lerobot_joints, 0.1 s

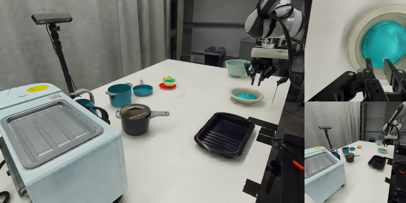R joints -28 19 -24 -126 16 145 14, 345 -449 95, 3 -2 -100, 98 22 3, 23. Camera 294 502 435, 50 -74 -46, -84 -55 -3
{"j1.pos": -28.3, "j2.pos": 19.4, "j3.pos": -24.0, "j4.pos": -125.6, "j5.pos": 15.5, "j6.pos": 145.1, "j7.pos": 14.3, "grip.pos": 27}

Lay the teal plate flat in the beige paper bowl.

{"j1.pos": -26.3, "j2.pos": 12.3, "j3.pos": -26.7, "j4.pos": -125.3, "j5.pos": 9.6, "j6.pos": 137.0, "j7.pos": 18.9, "grip.pos": 72}
